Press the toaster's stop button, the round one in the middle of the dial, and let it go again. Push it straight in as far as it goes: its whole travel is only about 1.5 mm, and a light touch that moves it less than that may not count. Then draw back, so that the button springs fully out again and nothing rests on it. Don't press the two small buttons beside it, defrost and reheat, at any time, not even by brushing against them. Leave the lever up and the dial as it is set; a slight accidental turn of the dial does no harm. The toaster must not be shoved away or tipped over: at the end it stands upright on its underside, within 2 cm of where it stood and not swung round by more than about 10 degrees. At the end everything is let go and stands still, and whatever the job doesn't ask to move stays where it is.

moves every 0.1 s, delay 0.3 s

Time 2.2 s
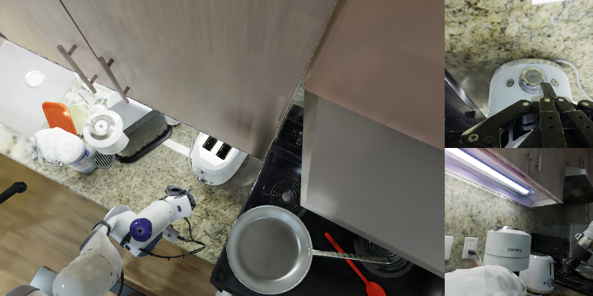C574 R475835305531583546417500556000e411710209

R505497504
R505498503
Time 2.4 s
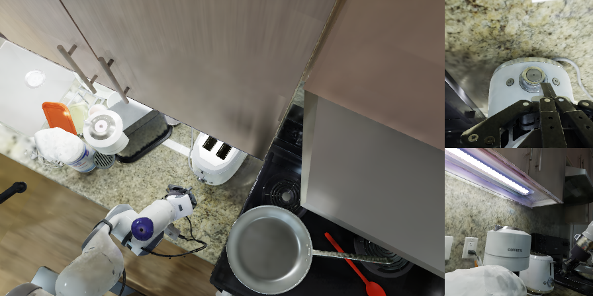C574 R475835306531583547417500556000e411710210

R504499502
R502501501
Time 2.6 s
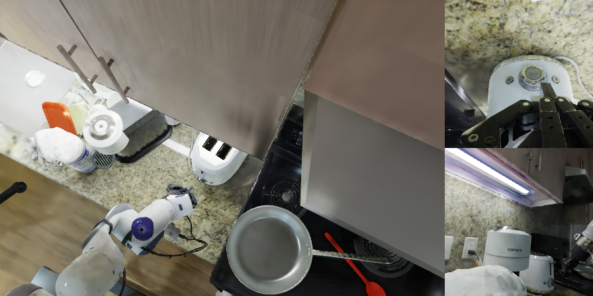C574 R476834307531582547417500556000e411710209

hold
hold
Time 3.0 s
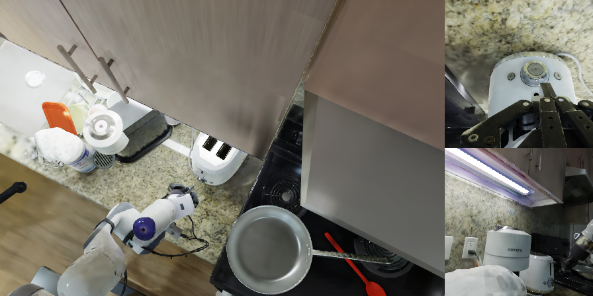C574 R477834307531582548417500555000e412711209

hold
hold
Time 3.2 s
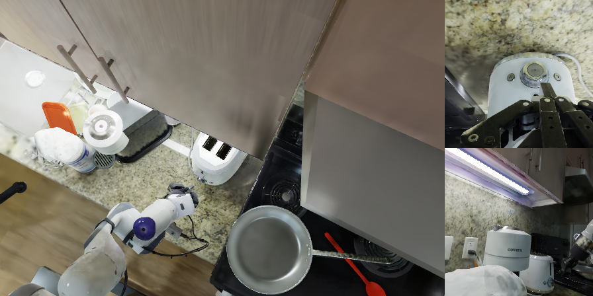C574 R477834307531582548417500555000e412711209

R500507500
R501516501
R502528502
R504537504
R506538507
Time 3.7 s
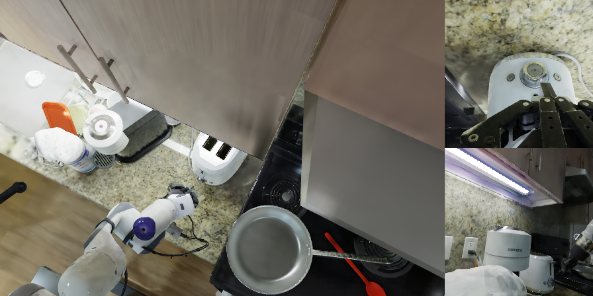C574 R477835307531582548417500555000e413712210

R509536510
R511527514
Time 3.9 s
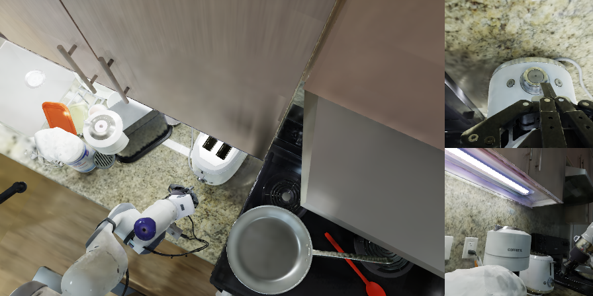C574 R477839307531582547417500555000e414714212

R512519517
R511510518
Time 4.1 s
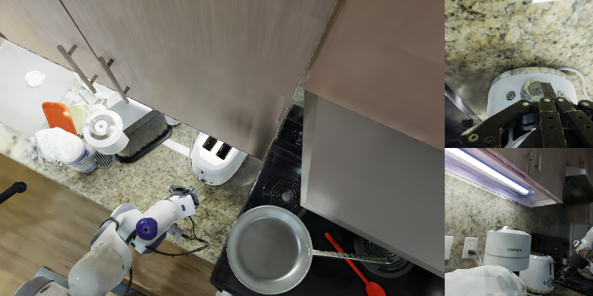C574 R477845307531583547417500556000e416718214

R511505517
R509503516
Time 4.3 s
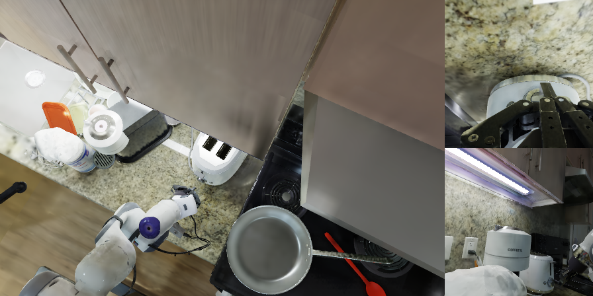C574 R479849309531582547417500556000e417722216

R508502514
R506503513
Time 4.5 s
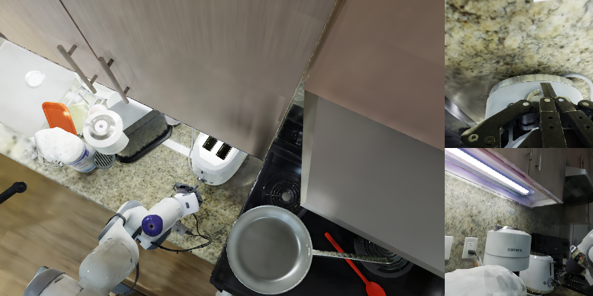C574 R480850311532582548417499556000e418724217

R505504512
R504503509
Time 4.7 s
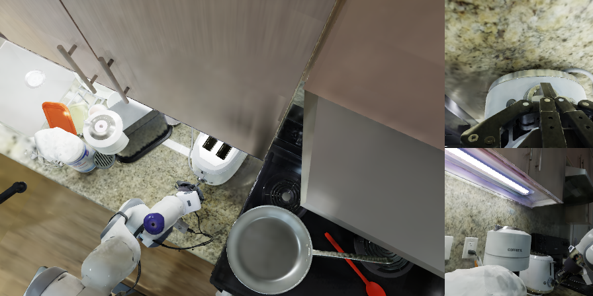C574 R482850314532581549417499556000e419725218

R505501509
R505500509
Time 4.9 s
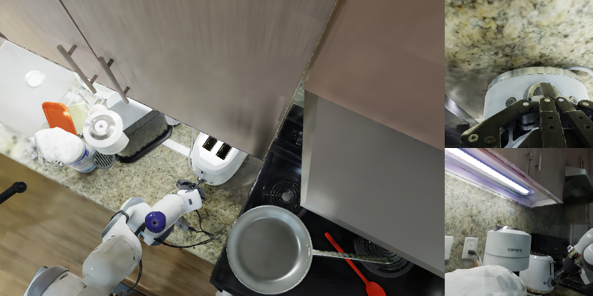C574 R482850314532582548417499556000e419726218

R505499509
R505499509
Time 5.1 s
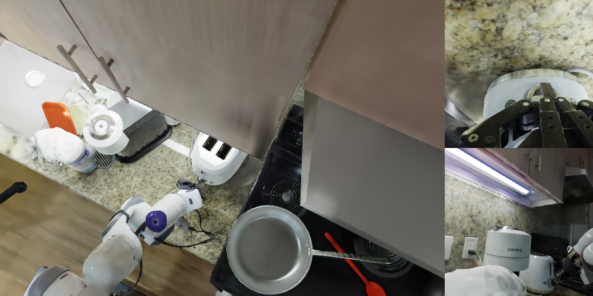C574 R482851314531582548417499556000e419726218

R505499509
R505499509
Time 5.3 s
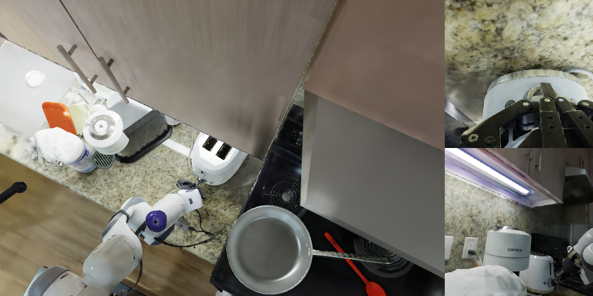C574 R482851314531582548417499556000e419726218

R505499509
R505499509
R505499509
R505499509
R505499509
R505499509
R500499501
R494498492
R487493481499499499535
R480488470499499499535
R474475461499499500540
R470462456498499500540
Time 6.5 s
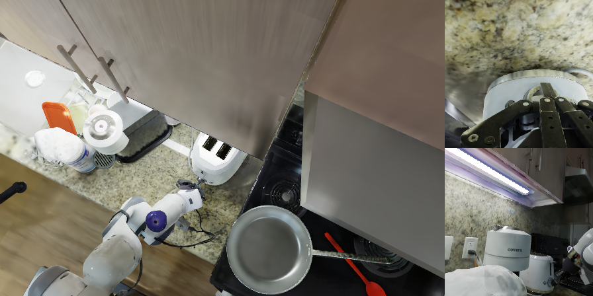C574 R482851314532582548417499556004e419726218

R472456458498498501540
R474455462498498501540
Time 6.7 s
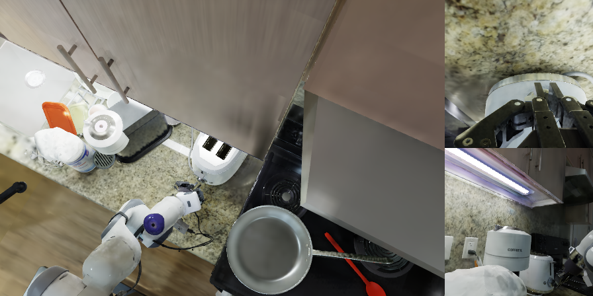C574 R480850310533581549417500556023e418724217

R479466470498498501540
R484479476497499501536
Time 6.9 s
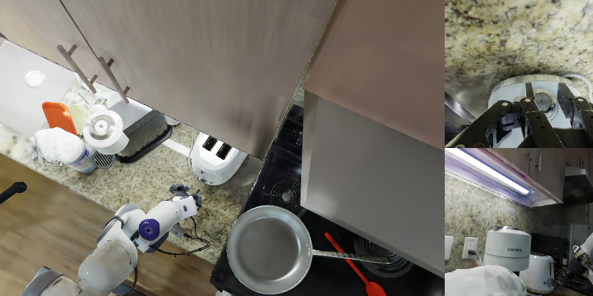C574 R477846306533581549417500556043e417719214

R487490482497499501527
R490496486497499501517
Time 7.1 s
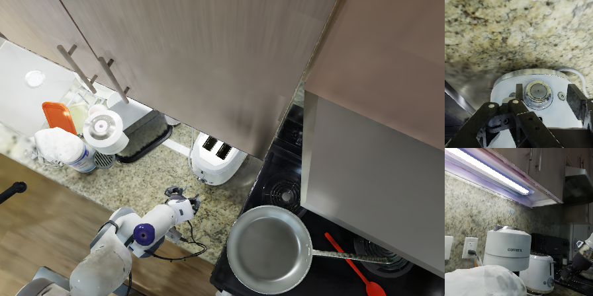C574 R475840303533581549417500556062e415714211

R491497489498499501507
R493496490
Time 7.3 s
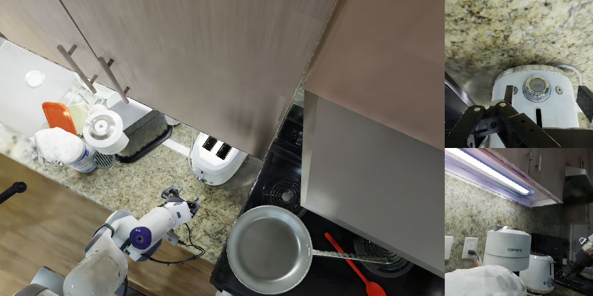C574 R474838301533581549417500556082e414711209

R494495492
R496495494
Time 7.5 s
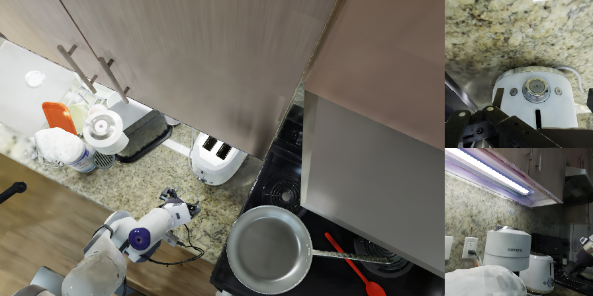C574 R474838301533581549417500556089e414711208

R498497496
R500499498
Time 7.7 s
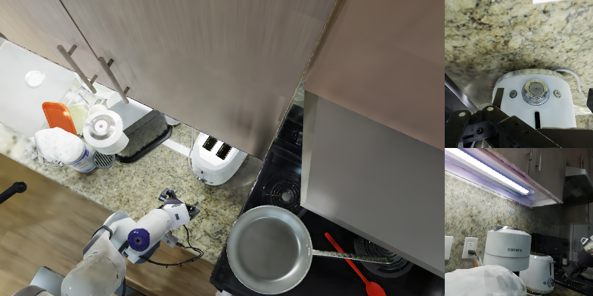C574 R473838300532581548417500555089e413710208

R501501499
R502502500
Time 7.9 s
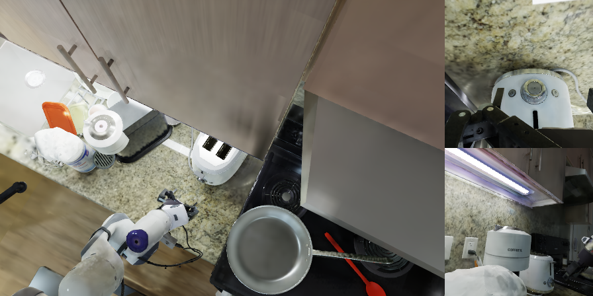C574 R472837299532581548416501554089e413709207

R502502501
R501502501
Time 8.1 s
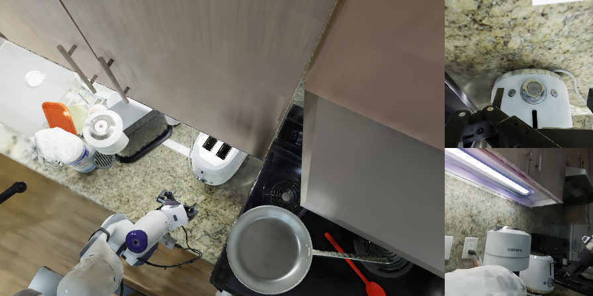C574 R472837298532582548416501554089e412708207

R501501502
R501501502
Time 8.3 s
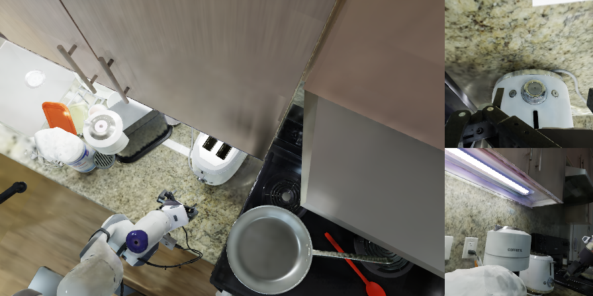C574 R472837298532582548416500555089e412708207

R501501502
R501501502
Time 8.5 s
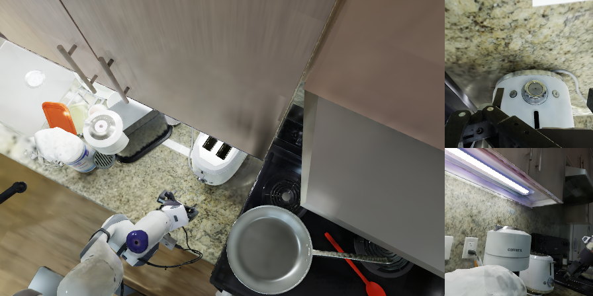C574 R472837298532582548417500555089e412708207

R501501502
R501501502
R501501502
R501501502
R501501502
R501501502
R501501502
R500502502
R500502501
R500502501
hold
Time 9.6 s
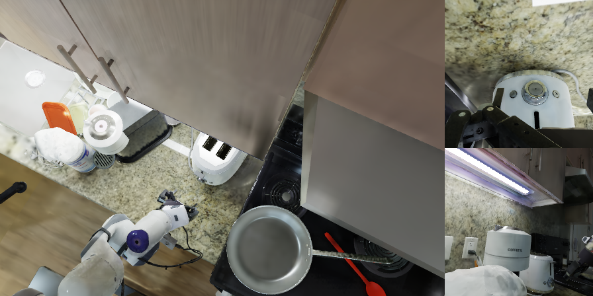C574 R472837298532582548417500555089e413709207

done
